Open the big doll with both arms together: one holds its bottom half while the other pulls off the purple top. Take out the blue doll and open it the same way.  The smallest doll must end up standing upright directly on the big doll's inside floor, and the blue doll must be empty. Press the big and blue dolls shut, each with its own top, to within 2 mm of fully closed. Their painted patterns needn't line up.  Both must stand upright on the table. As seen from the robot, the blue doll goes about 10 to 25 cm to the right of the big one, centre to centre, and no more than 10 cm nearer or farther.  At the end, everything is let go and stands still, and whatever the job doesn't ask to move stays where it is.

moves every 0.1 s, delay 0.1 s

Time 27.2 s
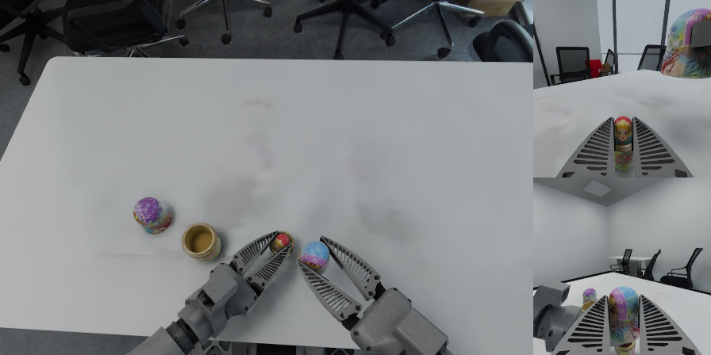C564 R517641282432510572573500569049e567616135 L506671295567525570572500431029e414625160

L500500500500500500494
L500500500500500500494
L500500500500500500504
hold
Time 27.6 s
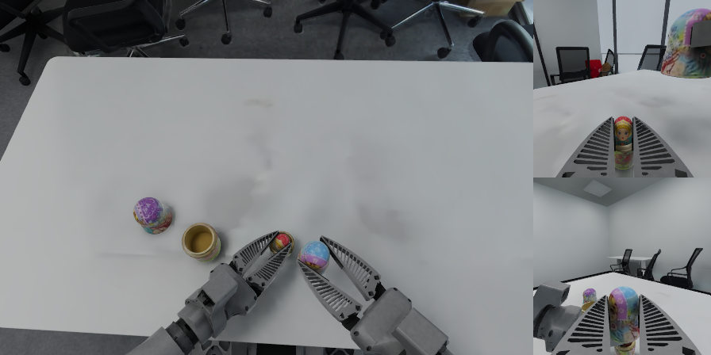C564 R517641282432510572573500569049e567616135 L506671295567525570572500431029e414625160

hold
L500492501
L501485501
L501476500
L501471499
L500466498
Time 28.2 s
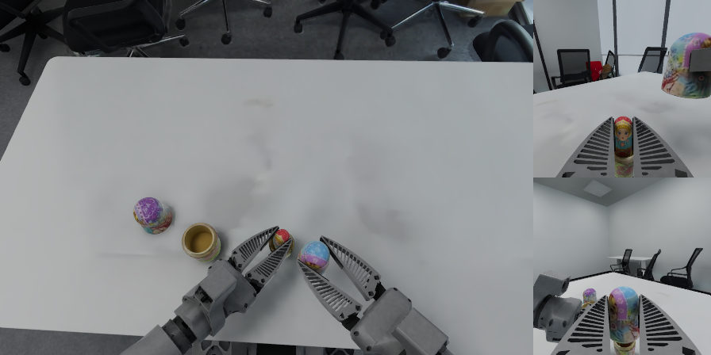C564 R517641282432510572573500569049e567616135 L506664296567525570572501431029e414624160

L499465498
L499473498
L486484498
L472490498499499500500
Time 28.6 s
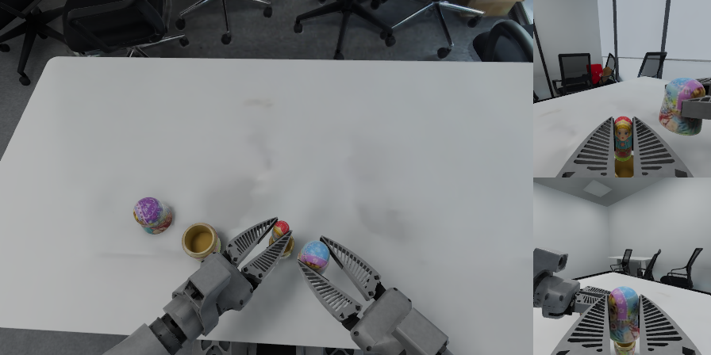C564 R517640282432510572573500569049e566616135 L505652296567525570572501431029e412623158

L470493498
R496504504 L471498497499498500500
R493508507 L468503497
R492510510 L466503497500498499500
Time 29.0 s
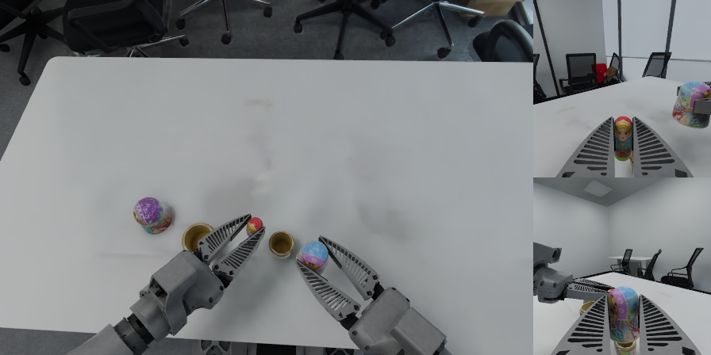C564 R516641283432510572573501569049e566617136 L492649297565526572574500433029e409619154

R495506508 L479503498
R493508510 L480504497500498500500
R488514514 L471503498
R486517517 L465504498499498500500
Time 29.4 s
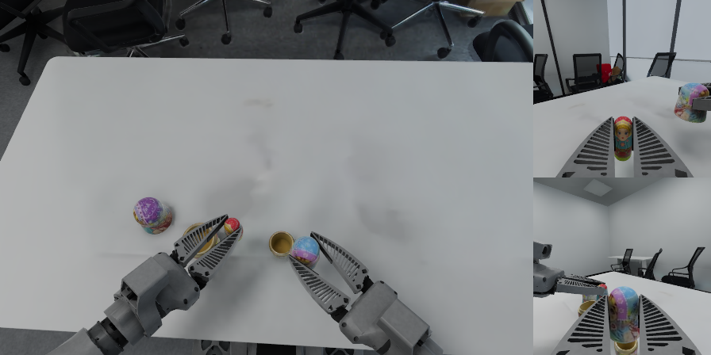C564 R513645286431510572572501569049e565620139 L480650297563525574576501435029e408616151

R492510513 L479503498
R492511514 L480503498
R487516516 L472503499500499500500
R486516518 L470504499
